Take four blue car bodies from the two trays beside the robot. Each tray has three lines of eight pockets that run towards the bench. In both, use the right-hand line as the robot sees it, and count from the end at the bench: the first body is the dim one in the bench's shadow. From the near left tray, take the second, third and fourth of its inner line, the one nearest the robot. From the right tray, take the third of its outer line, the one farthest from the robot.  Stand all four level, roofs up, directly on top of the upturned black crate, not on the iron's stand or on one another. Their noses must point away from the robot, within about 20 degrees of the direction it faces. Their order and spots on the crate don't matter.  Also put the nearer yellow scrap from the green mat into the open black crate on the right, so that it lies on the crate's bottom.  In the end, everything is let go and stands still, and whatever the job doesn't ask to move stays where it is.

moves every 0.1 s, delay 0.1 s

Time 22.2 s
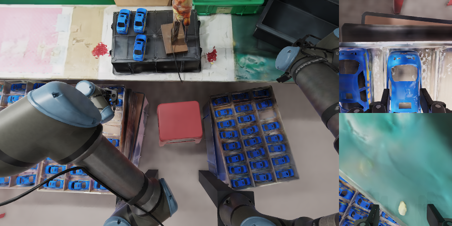C580 R638687329500600500576500565064 L408733311501599512498512401043

R500503499500500500460 L498439488515500500490
R500502499500500500460 L499437480507500500490
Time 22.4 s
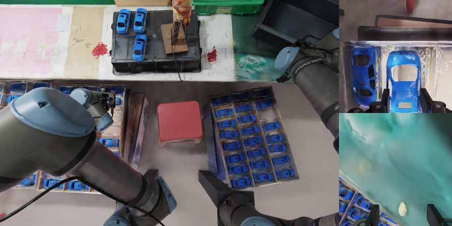C580 R638688329500600500576500565063 L407723309501597525498525403043

R500501499500500500460 L504430483499512502490
R500501499500500500460 L510427490498524503490
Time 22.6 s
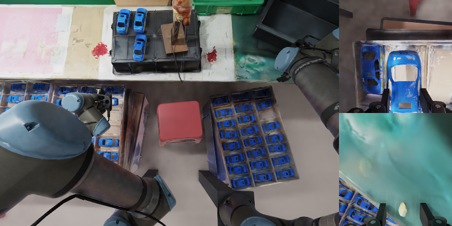C580 R638688329500600500576500565031 L408711305501597524495524403043

R500501499500500500469 L514422499497534505490
R500500499500500500476 L516421503497535505490
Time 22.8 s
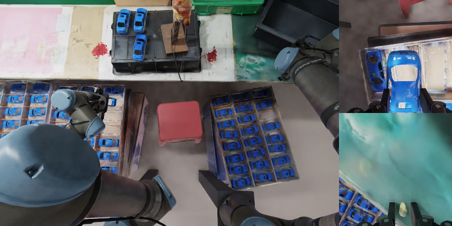C580 R638688329500600500576500565011 L410697304504598521474522406043

R500500500500500500489 L517421506496536505490
R500500500500500500490 L518421506496537505490
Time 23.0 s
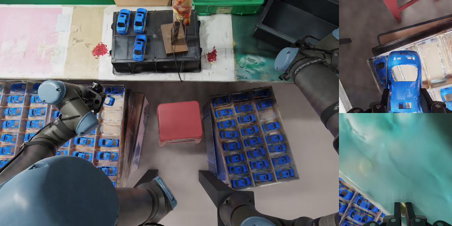C580 R638688329500600500576500565010 L414683305505598518452518414043

R500500500500500500490 L522424514496537505490
R500500500500500500490 L525427521497537505490
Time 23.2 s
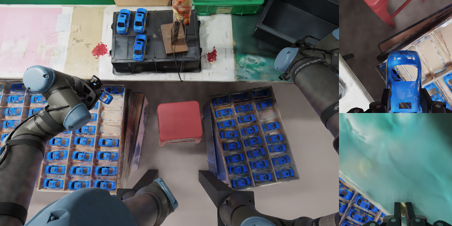C580 R638688329500600500576500565010 L417669307506599514433514427043

L531439536497537505490
L535449545497537505490
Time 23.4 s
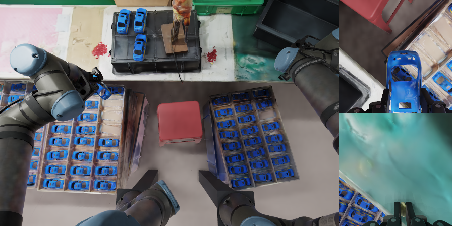C580 R638688329500600500576500565010 L423656312506599510417511445043

L539468558496537505490
L540481563496536505490
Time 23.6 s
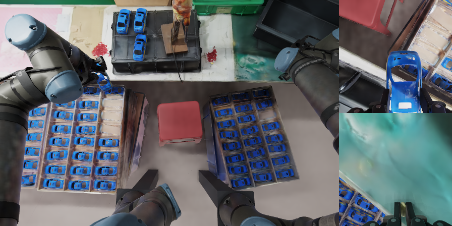C580 R638688329500600500576500565010 L430649322505600507406507466043

L539495566496536505490
L537501566496535504490
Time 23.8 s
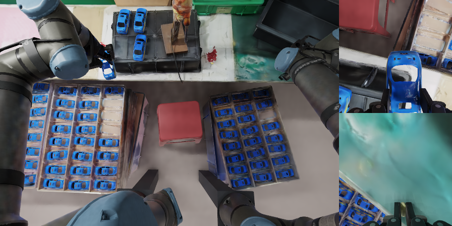C580 R638688329500600500576500565010 L437647335503600504401503488043

L526510556497525503490
L517516548498515502490
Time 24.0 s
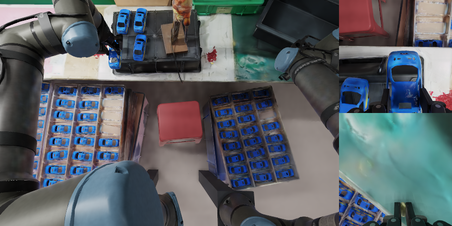C580 R638688329500600500576500565010 L443648346501600501400501508043

L506519528499505501490
L503517516
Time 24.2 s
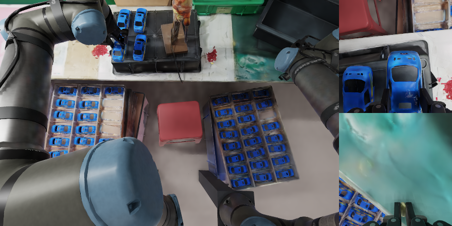C580 R638688329500600500576500565010 L445652353500600500401500513043

L500510503
L500504502
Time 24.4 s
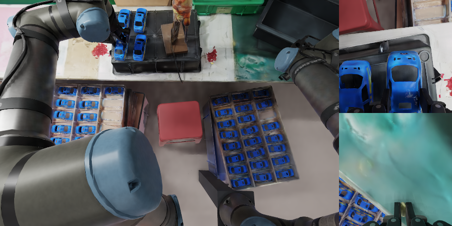C580 R638688329500600500576500565010 L444654354500600500401500513043

hold
hold
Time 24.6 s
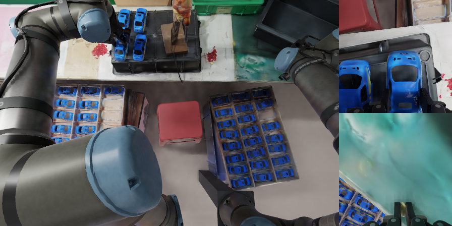C580 R638688329500600500576500565010 L444655354500600500401500513043

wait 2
R501492500 L500503500
R501484501 L500507500
R505468508503510500490 L500506500500500500514
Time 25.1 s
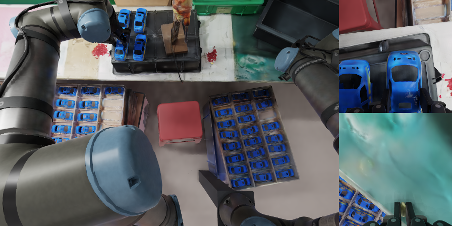C580 R638686329500600499576500565010 L444655354500600500401500513043

R508457515505519501490 L500503500500500500514
R513442524508531501490 L500491500500500500514
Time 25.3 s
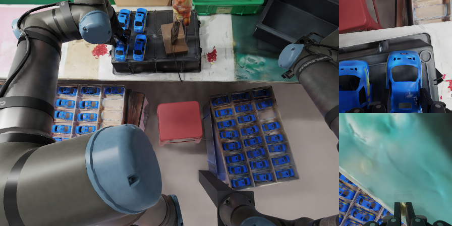C580 R639679331500600502583499556010 L444656354500600500401500513046

R515434530509535502490 L500483500500500500510
R521434540510539501490 L494467496
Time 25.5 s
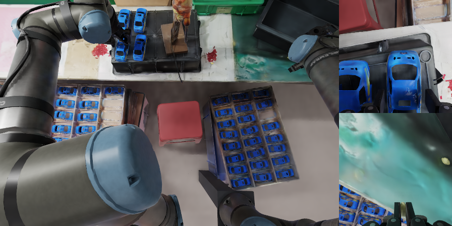C580 R642668336500600508593497536010 L444654354500600499401500513056

R525440546510539502490 L487458492
R531457556510539501490 L473456485
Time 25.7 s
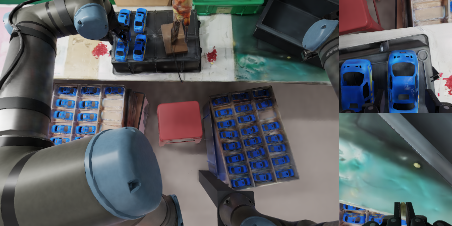C580 R646657344502599514599496512010 L443647353500600499401500513056

R535472562509539502490 L465461480
R537497566509539502490 L468471482
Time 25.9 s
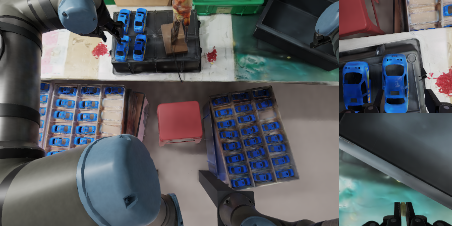C580 R653651356505598519599497487010 L437640349500600499401500513056

R536512565509539502490 L477479486
R529531553506526501490 L489490494
